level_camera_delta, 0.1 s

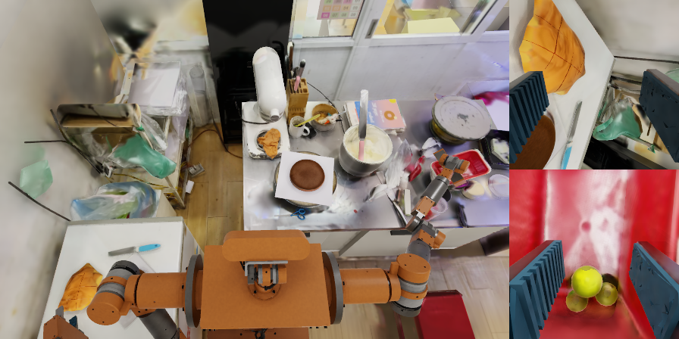R 933 1227 652, 63 75 20, 29 1 -96, 40. L -645 1158 46, -53 55 65, -35 -84 42, 60. Camera 1368, 1 88 48, 100 -1 0

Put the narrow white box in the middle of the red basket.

R475477493505515502499 L500500500500500500499
